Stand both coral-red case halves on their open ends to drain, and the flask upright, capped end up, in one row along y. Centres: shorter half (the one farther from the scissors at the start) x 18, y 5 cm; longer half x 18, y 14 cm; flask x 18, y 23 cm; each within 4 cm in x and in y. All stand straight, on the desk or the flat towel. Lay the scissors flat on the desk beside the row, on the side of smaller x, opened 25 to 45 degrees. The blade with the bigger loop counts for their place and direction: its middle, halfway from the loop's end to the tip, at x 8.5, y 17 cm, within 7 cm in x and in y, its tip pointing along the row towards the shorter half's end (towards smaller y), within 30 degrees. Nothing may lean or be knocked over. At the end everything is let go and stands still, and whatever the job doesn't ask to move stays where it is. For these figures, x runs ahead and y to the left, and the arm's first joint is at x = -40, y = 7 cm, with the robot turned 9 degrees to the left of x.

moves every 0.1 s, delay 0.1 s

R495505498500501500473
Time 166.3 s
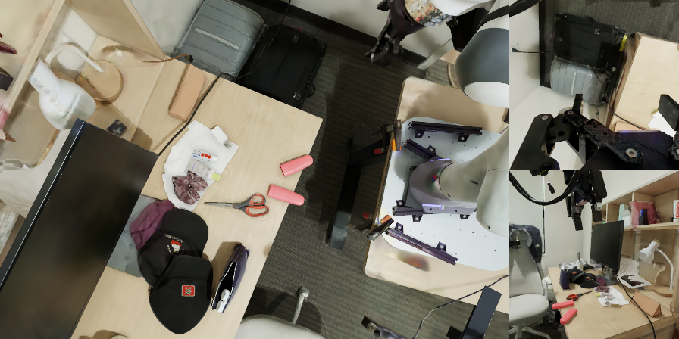C587 R561649325490597521478519404088e669590245

R491509496500502501473
R477522490501505502475
R465533484501508504486
R450548476501511505495
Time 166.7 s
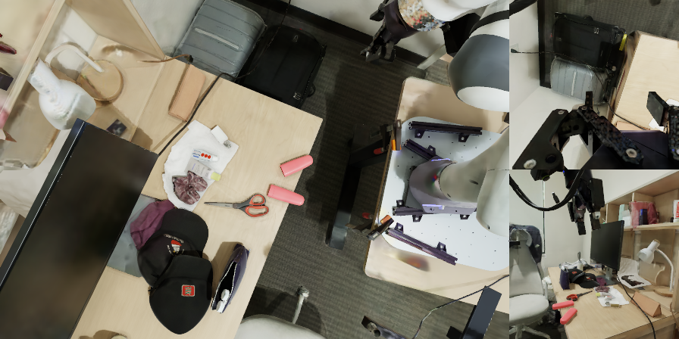C587 R560651324490597521477518405067e668589246

R441558472501513506500
R435564470500514506500
R433567469500515507500
R432567470499515507500
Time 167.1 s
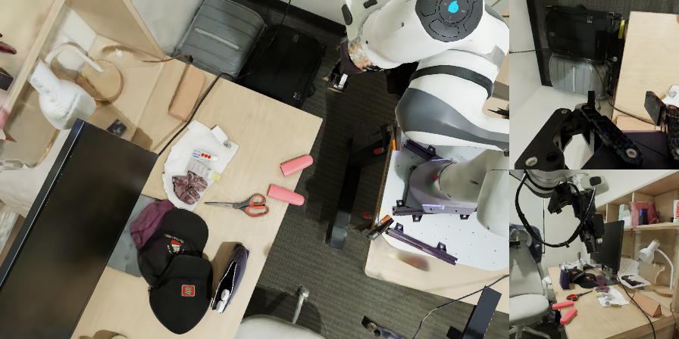C587 R542668315487596525463519409062e658587248

R432567471499515507500
R432566473499515508500
R432565475499515508500
R430564476498514508500
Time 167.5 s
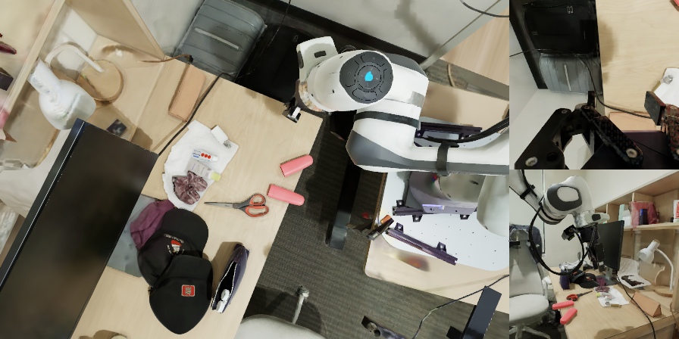C587 R523689305483595525449514415062e640586252

R428562476498514508500
R425562476498514509500
R424563476498514510500
R424564477499513509500
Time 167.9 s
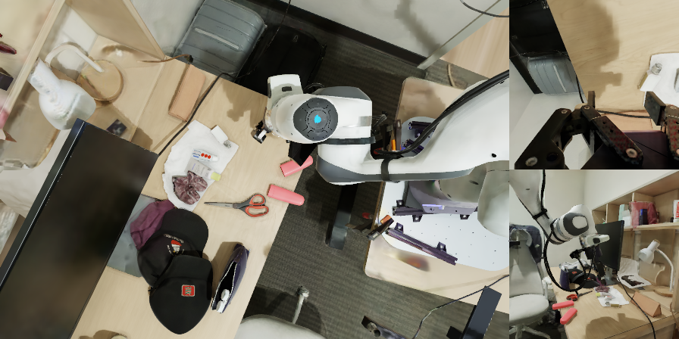C587 R506708296479594526437507423062e619589258

R425565478499513509500
R431562484501512507500
R437559489502511506500
R448551497503508504500
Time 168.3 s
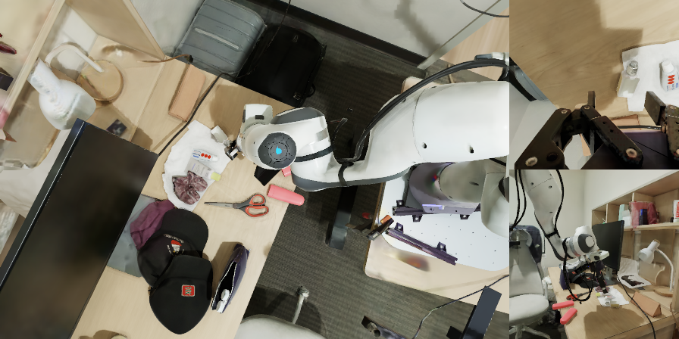C587 R488727288475593527427501431062e599599261

R457544502503506503500
R468531507502503503500
R475520509502502503500
R482509508502501503500
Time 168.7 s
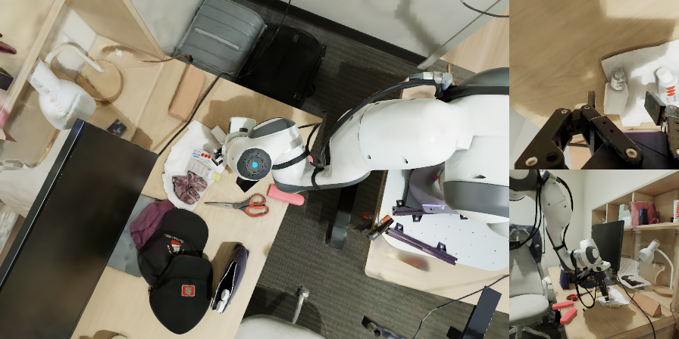C587 R479740286476593529423500436062e586609261

R487502507502500502500
R490498504
R491497503
R492497503
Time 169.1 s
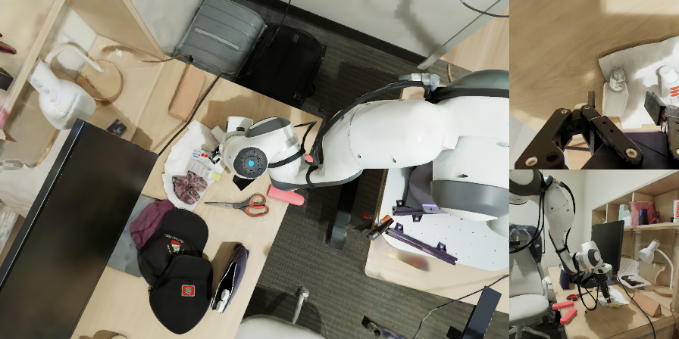C587 R477743287475592530423500436062e583612261

R493497503
R494498502
R496500502
R498501501
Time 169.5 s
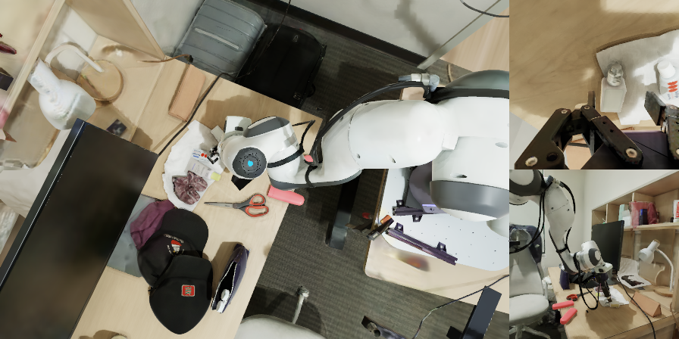C587 R476742288474592531423500436062e583612261

hold
hold
hold
hold
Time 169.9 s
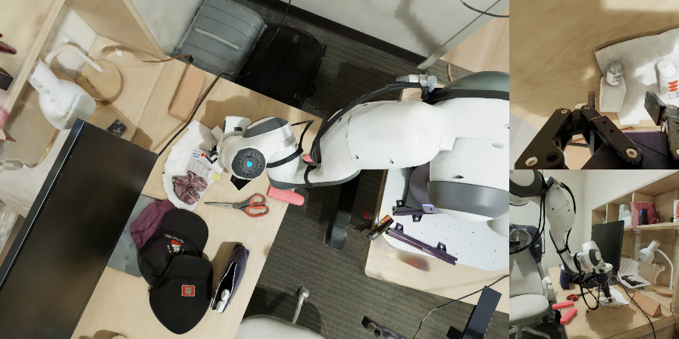C587 R475742288474592531423500436062e583613261

hold
R501502502
R500504503
R500508505500501500500
R499512507
R497513506
R496513505
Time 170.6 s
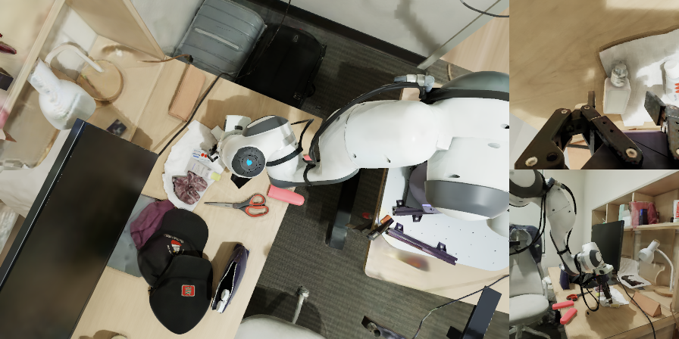C587 R476744290475592532423501437062e582614261

R495511504
R495509503
R496506502
R497505501
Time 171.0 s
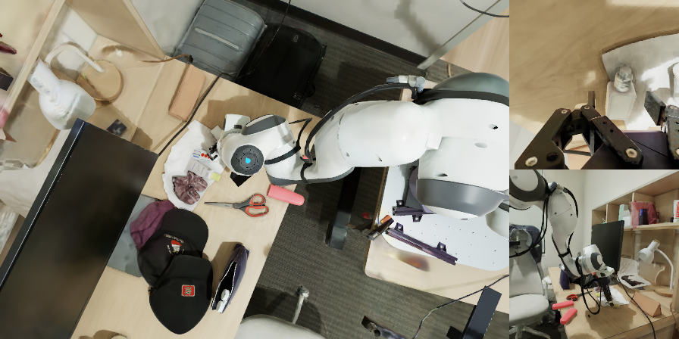C587 R475747291475592532423501437062e580616262

R498503500
R498502500
hold
hold
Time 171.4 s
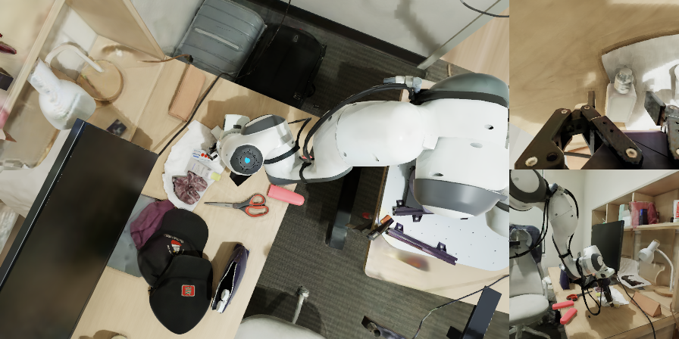C587 R475748291475592532423501437062e580617262

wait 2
R499500500500500501460
R500500500500500500460
R500500500500500500460
R500499500500500500460
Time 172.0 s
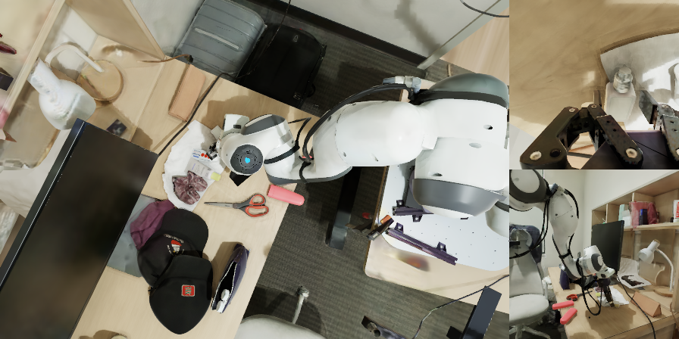C587 R474748291474591531423500437045e579617262

R500499500500500500460
R500499500500500500468
R501493500500501500468
R501487499499501499468
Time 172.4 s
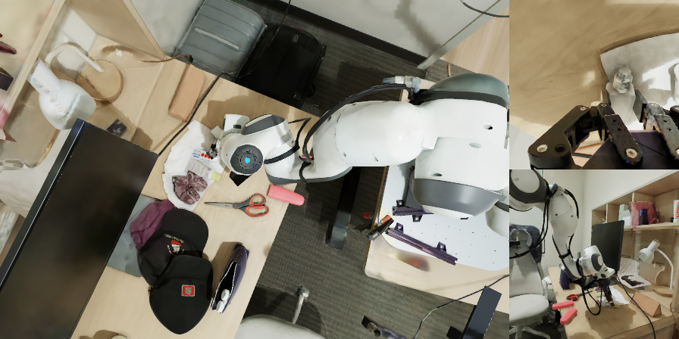C587 R474748291474591531423500437032e579617262

R504475497495504496490
R508464494490507492490
R516462489480512485490
R522463486473516481490
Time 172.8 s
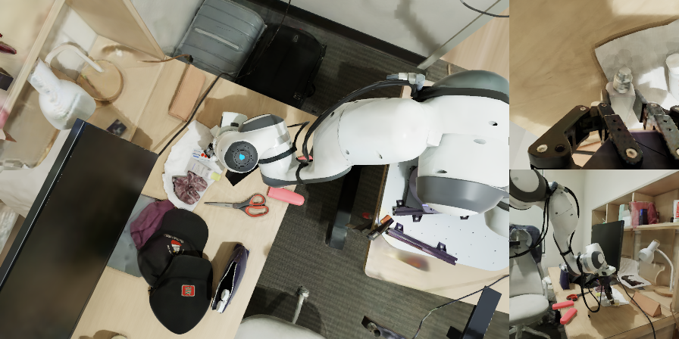C587 R474744291479594528419500441032e581616264

R525471482465518480490
R525479479461519480490
R524487476457520482490
R520491474454520484490
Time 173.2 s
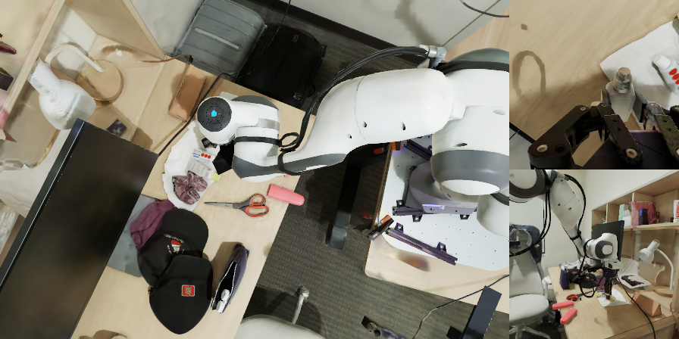C587 R481736287501600500408501461032e584614272

R516494472451520487490
R513494471450521490490
R511492471449521494490
R510489471449521497490
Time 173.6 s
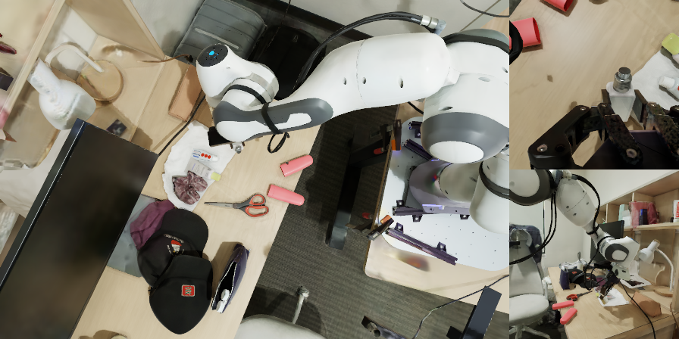C587 R488736283510592461402502481032e585619282

R508486472453519500490
R507484474457517503490
R505485476464514504490
R505486477469511505490
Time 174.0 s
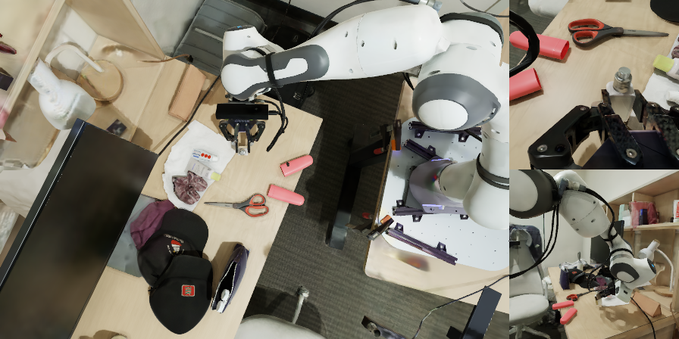C587 R492737277498562422400502505032e588627297

R504488480477508505490
R503489482483505504490
R501487485489503504490
R500484487492501504490
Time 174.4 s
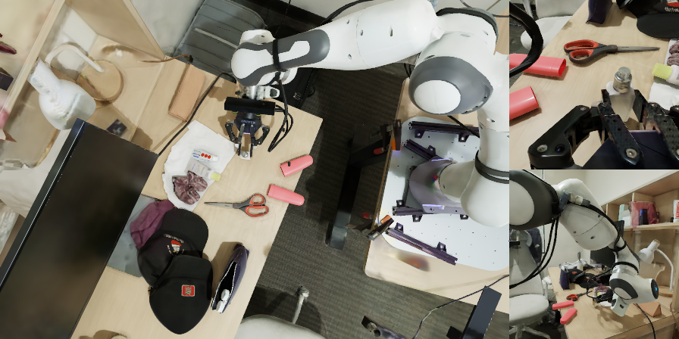C587 R494739275490547412401502513032e590632303

R500482489493500503490
R500482490494500503490
R501482491494500503490
R501483492494501503490
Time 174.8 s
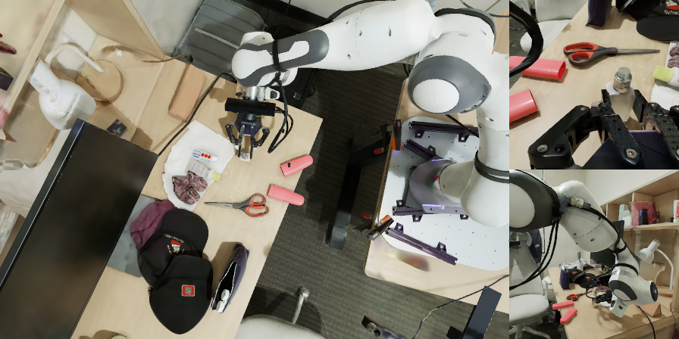C587 R494739273489545411401502513032e590633303

R501485494496501503490
R503490497497500502490
R504494498
R503496499
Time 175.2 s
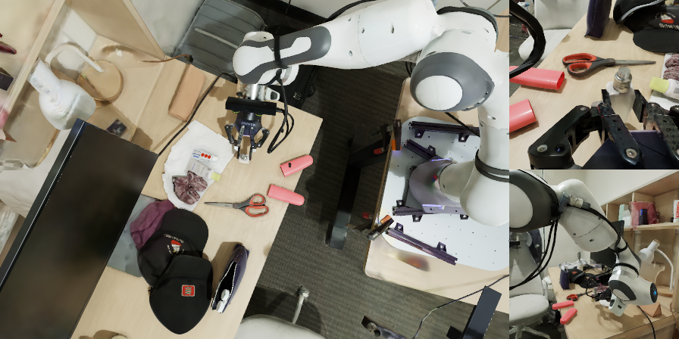C587 R493735272487540409401500514032e591633304

R502498499
hold
hold
hold
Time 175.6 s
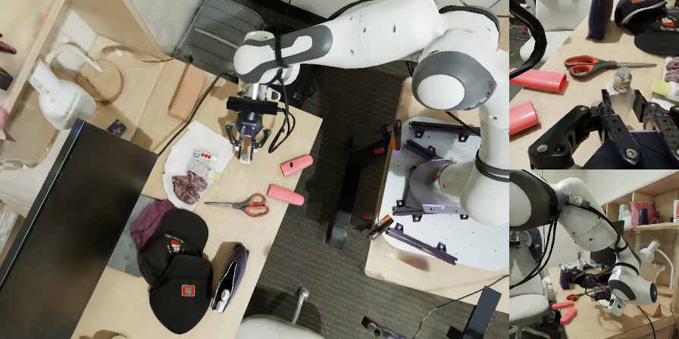C587 R494734272488540409401500513032e591632304

hold
R499502501
R499502501
R499502501
R499502501
R499502501
R499506501
R499509501
R499513500
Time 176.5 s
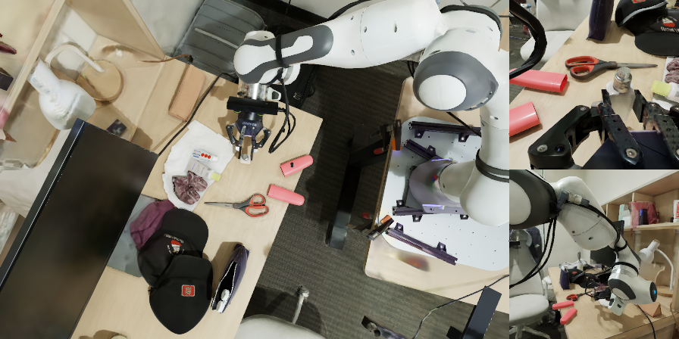C587 R494734272488540409401500513032e591632304

R498517500
R497519499
R496521499
R496520500
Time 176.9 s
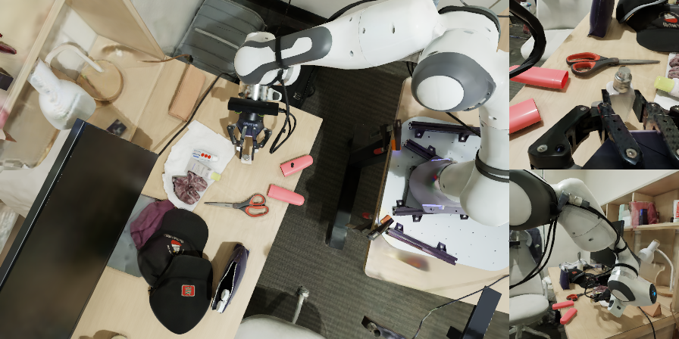C587 R495736272488540409401501513032e591632304

R495519500
R494517501
R494515501
R493513502
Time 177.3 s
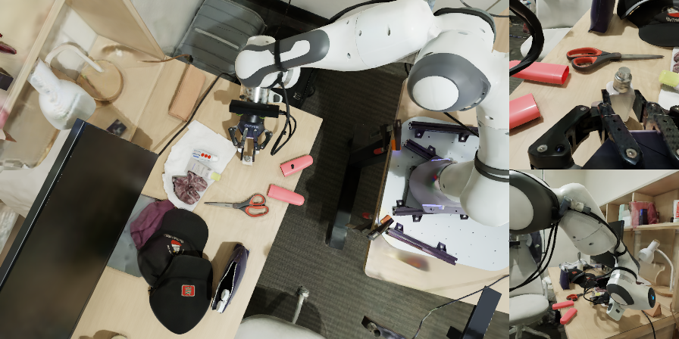C587 R495740271488540409401501514032e590634304

R493512502
R492510502
R492509502
R492509502
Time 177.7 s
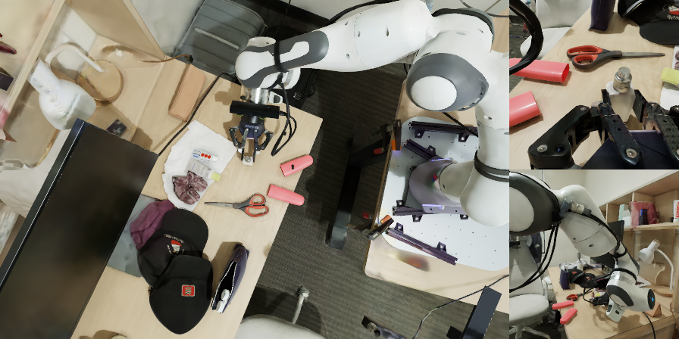C587 R496741271488540409401501514032e590635305

R492508503
R492508503
R493508502
R495507501
R498507501
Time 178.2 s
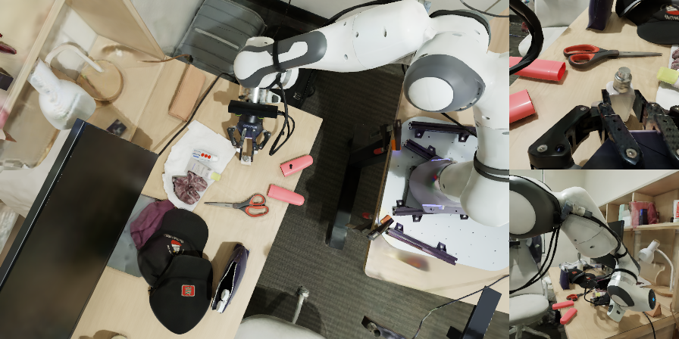C587 R494741271487540409401500514032e589636305

R500507501
R501507501
R502507501
R502507500
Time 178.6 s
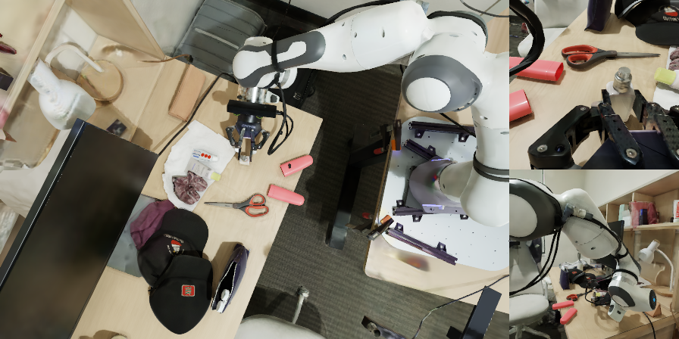C587 R493741271487539409401500514032e589637305

R502507500
R502507500
R502507500
R502507500
R502507500
R501503500501500499530
R500499500501500499530
R500498500501500499530
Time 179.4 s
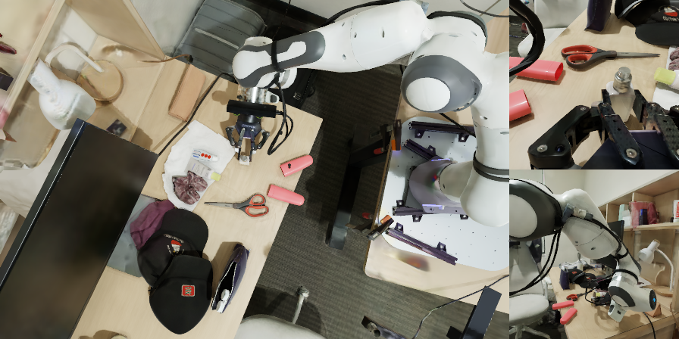C587 R493741271487539409401500514035e589637305

R501497500501500499523
R502492506501500499514
R503488511502500499506
R506475523504497499500
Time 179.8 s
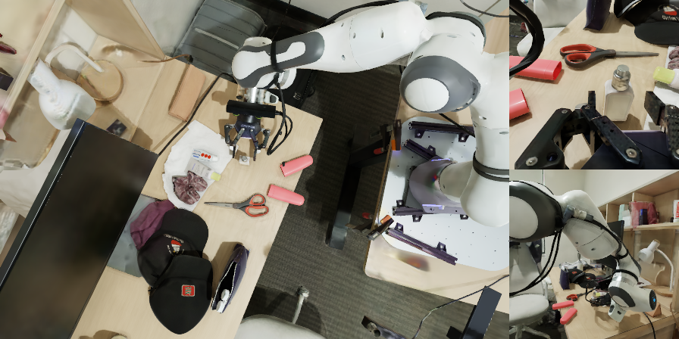C587 R492742272487540409401499514061e589637305

R510463533506494498500
R521447530516485497500
R528435523526478496500
R536440502535472498500
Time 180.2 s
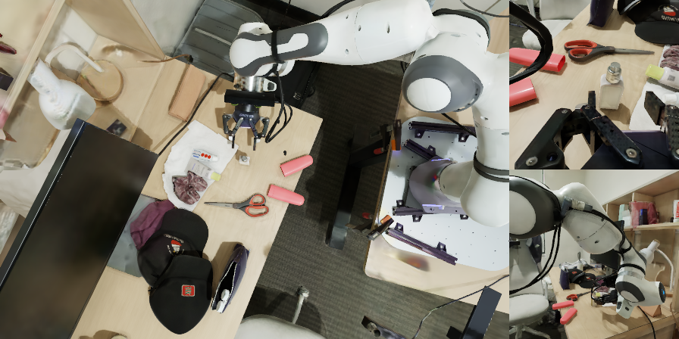C587 R493735280493546412400497506061e589634303

R541449483540468500500
R549466466541466504500
R556482458540466507500
R561496457538466511500
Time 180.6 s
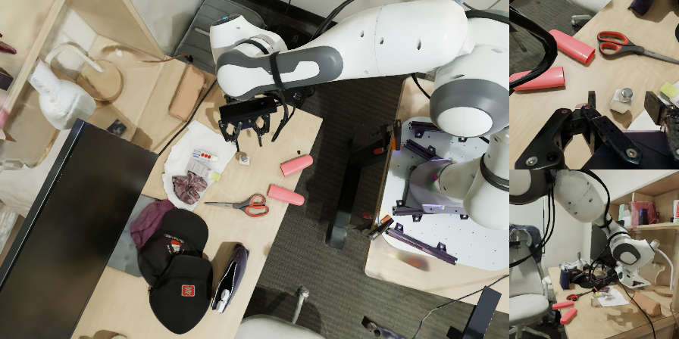C587 R498722276515574435404496473061e591617289

R566503460536465514500
R568508462533464518500
R568509462531463520500
R568511463528464523500
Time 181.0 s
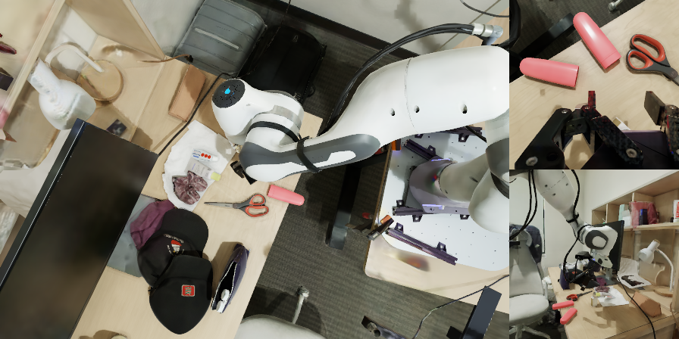C587 R508724260519593470420497440061e599602271

R567513465526464524500
R563518470522465524500
R559522475520467524500
R549523486515474519500
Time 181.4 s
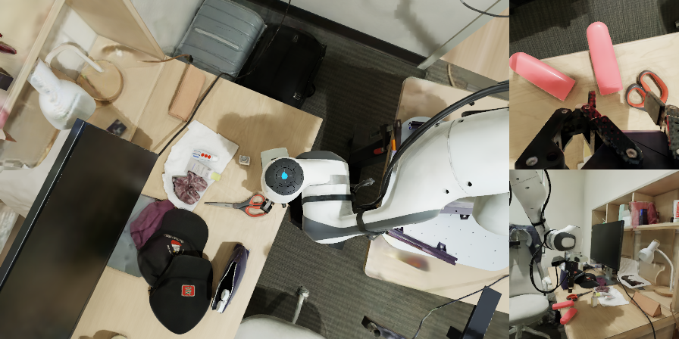C587 R519730245500600495447496415061e610592257

R540524494510482514500
R529520501506490508500
R520517505504495505500
R514513505503498503500
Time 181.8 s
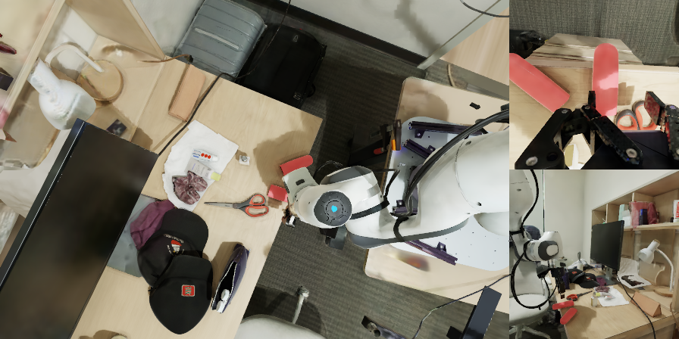C587 R527737240486599504466499406061e614591254

R511511504
R511508502
R511505502
R510502502
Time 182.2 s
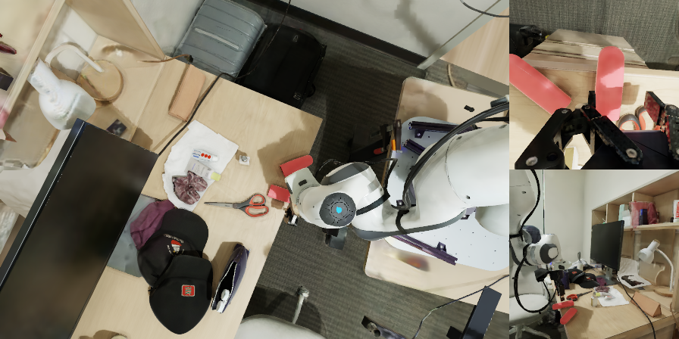C587 R527740241484599505468500405061e612591255

R509501503
R509501503
R509501503
R509501503
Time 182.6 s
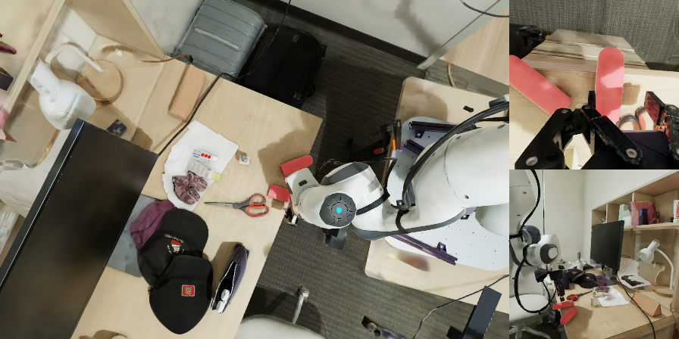C587 R528740241484599505468500405061e612592255

R509500502
R506499502
R504497503
R502496503
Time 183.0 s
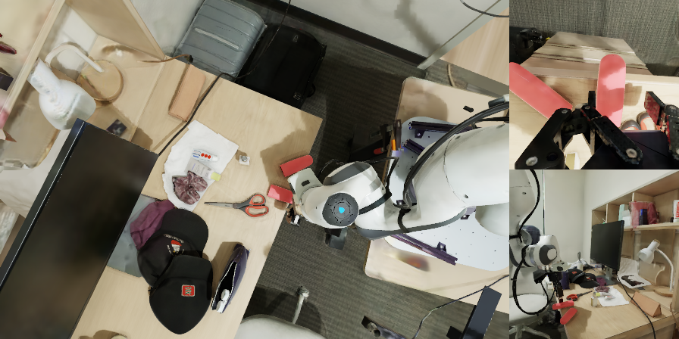C587 R530741241484599505467500405061e612592255

R501496503
R500497503
R500498502
hold
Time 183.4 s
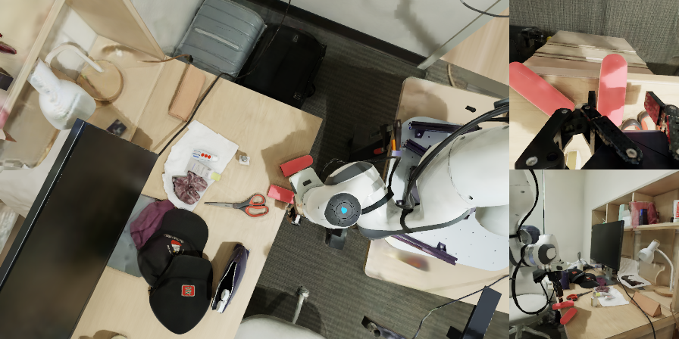C587 R530740241483598506467500405061e613591255

hold
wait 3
R500504500
R500507500
R500514501
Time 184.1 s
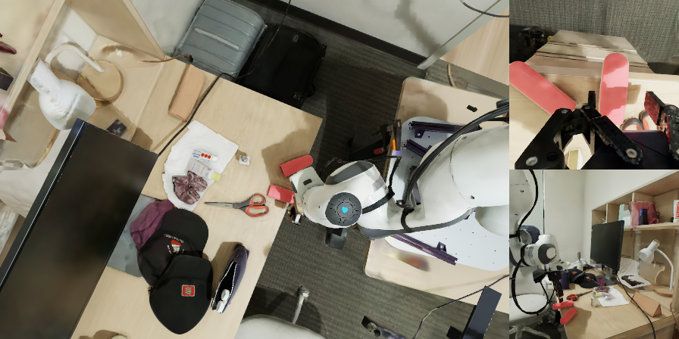C587 R530740242483598506467500406061e613591255

R499520502
R497524500
R495526497
R493524495
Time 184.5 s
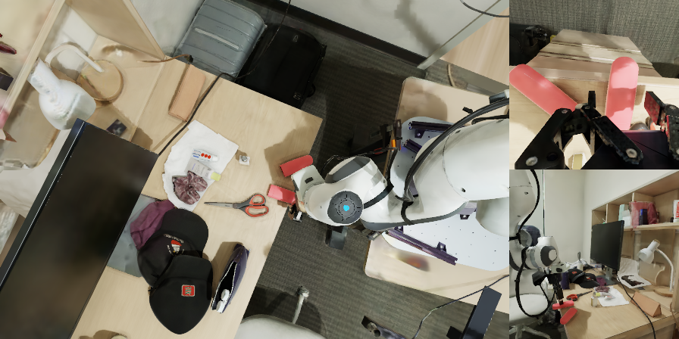C587 R531743244483598507468501405061e611592256

R490521494
R489517494
R489514495
R490511495
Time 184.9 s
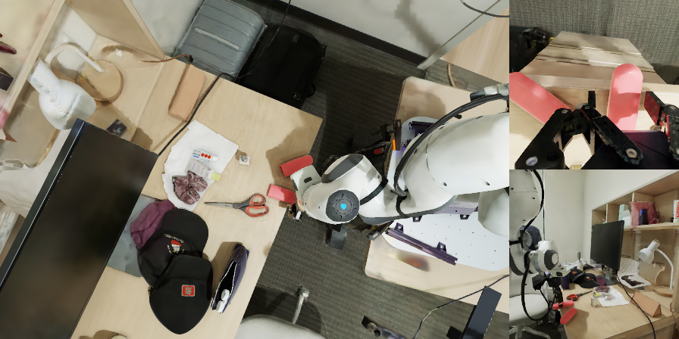C587 R531747244483598507467501405061e607594257

R491509496
R492508496
R492507496
R492507496
